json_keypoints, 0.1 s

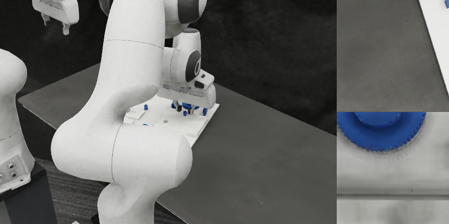R 527 32 48, -2 -1 -100, 28 -96 0, 29. L 324 400 305, -5 1 -100, -2 -100 -1, 78. Camera -382 -705 840, 62 55 -57, 66 -75 0
{"right": {"points": [529.4, 32.4, 168.1, 520.4, 55.1, 48.0, 534.4, 8.1, 48.1]}, "left": {"points": [329.8, 398.9, 425.1, 323.2, 351.3, 304.7, 325.0, 449.3, 305.7]}}

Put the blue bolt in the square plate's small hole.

{"right": {"points": [530.9, 33.1, 159.3, 523.4, 58.2, 39.3, 538.3, 8.5, 39.2]}, "left": {"points": [329.7, 398.9, 425.0, 323.1, 351.3, 304.7, 324.9, 449.3, 305.7]}}
